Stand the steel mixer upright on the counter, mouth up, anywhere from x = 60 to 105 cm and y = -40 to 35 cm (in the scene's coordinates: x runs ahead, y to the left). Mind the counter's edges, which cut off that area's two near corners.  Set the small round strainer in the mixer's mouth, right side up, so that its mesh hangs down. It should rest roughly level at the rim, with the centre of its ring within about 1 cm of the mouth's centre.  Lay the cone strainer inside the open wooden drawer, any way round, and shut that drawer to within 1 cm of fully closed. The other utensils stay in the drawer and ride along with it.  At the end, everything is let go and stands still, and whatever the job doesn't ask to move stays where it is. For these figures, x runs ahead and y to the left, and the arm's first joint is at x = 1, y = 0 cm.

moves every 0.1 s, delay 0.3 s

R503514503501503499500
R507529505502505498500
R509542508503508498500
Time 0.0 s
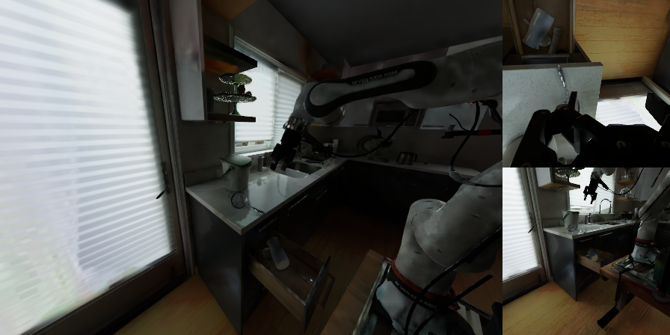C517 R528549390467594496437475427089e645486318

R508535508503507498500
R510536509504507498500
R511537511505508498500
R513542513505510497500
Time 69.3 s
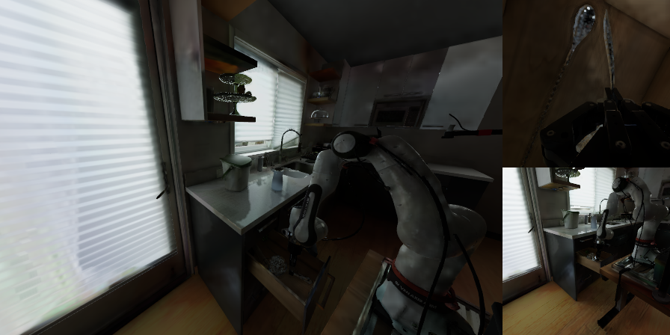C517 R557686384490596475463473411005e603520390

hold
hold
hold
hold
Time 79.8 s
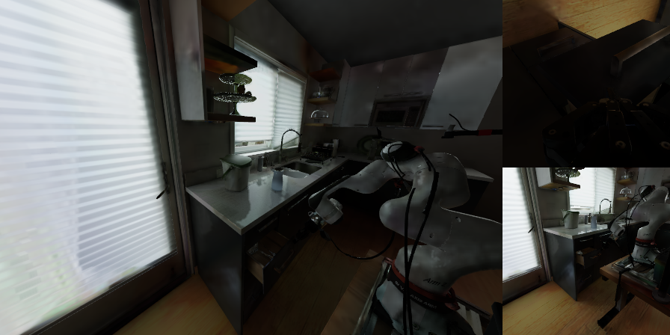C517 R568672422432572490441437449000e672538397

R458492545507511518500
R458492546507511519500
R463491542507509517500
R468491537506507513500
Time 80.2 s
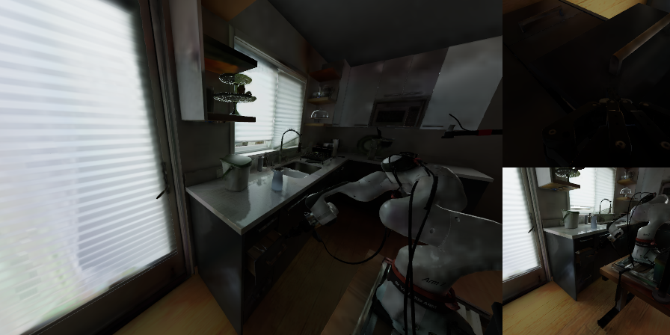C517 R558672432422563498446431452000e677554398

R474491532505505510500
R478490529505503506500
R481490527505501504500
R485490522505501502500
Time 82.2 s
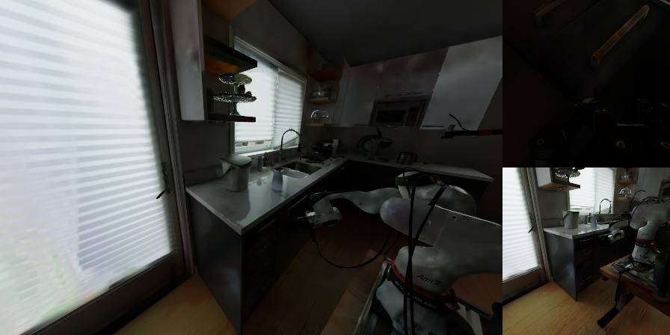C517 R555661438412545512455425453040e691570389

R505501483498498497527
R505501485498499497518
R506502487498499497509
R506502491
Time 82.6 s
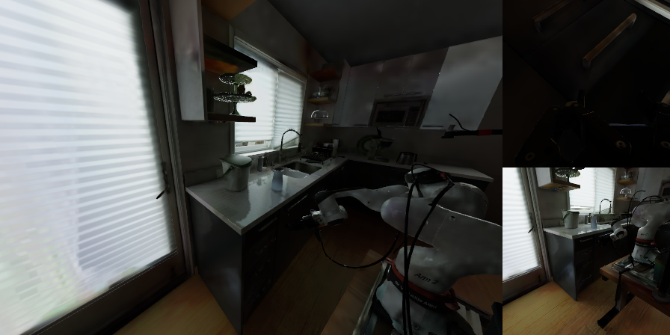C517 R559657434412546511455425451075e695565385

R505502495
R504502498
R502502500
hold
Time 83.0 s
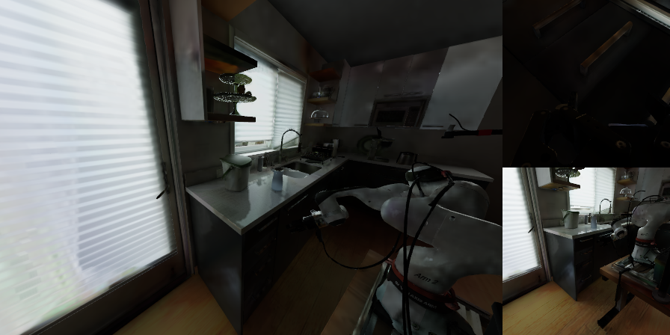C517 R559657431413548510454426451089e695563385

hold
hold
R498499501
R498499501
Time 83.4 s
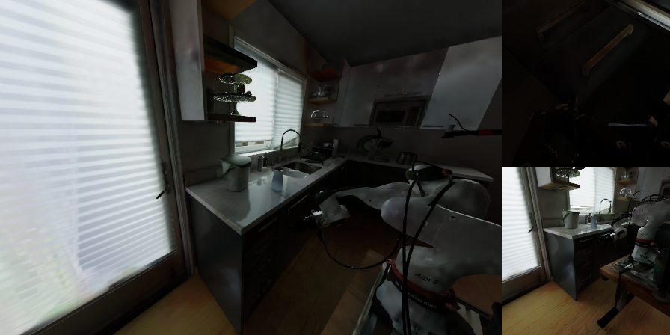C517 R561658430414549509453426452089e694561385

R498499501
R498499501
R498499501
R498499501
R498499501
R498499502
R499499502
R500499502
R500499502
R500499502
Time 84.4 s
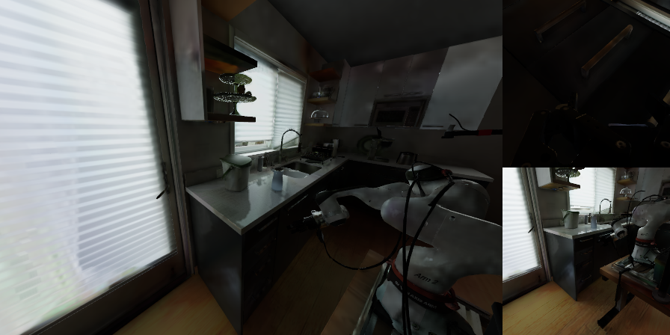C517 R560658430413549509453426452089e695562385

hold
hold
hold
hold
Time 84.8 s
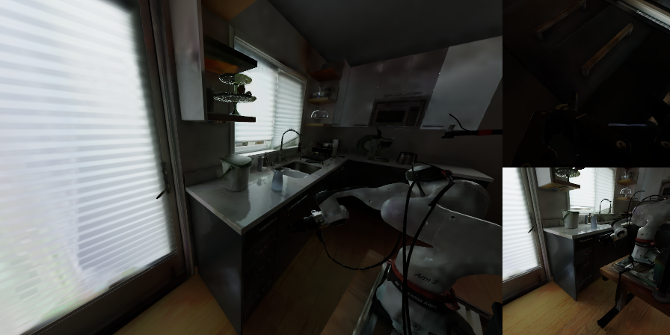C517 R560658431413549510453426453089e695562385

done
